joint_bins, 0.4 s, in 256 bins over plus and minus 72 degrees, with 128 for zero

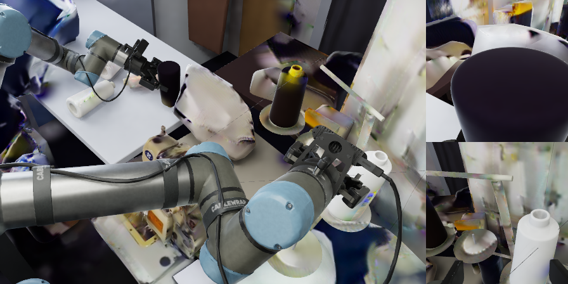R joints -119 -89 -101 -24 119 -14, 549 -610 480, 88 6 -47, 3 -100 -7, 87. L joints -77 -130 -98 -8 31 54, 756 104 144, 46 -79 -41, -87 -50 0, 75. Camera 49 -720 1014, 51 43 -74, 69 -73 5

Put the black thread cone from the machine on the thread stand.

146 138 124 121 130 138 254 127 147 120 134 136 162 103
